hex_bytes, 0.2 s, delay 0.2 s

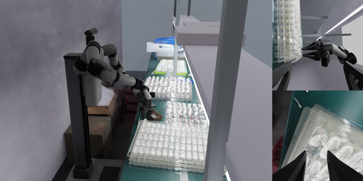R 62 729 1484, -7 99 -9, 96 10 27, 32. L 80 701 1747, 37 -14 -92, -4 -99 14, 81. Camera 859, 0 34 94, 100 0 0

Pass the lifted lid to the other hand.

81D8177FA7C083097FA4F7E77E884D79989977F1C1
